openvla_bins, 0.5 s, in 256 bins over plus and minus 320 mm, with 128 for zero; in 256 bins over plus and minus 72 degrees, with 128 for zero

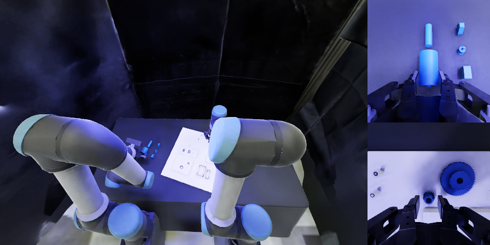R 191 128 1054, 2 65 76, 94 25 -23, 31. L -265 200 1023, 19 21 96, 94 25 -24, 31. Camera 932, -2 -65 -76

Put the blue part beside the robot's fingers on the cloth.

128 128 129 128 128 128 0 129 122 122 125 127 128 134
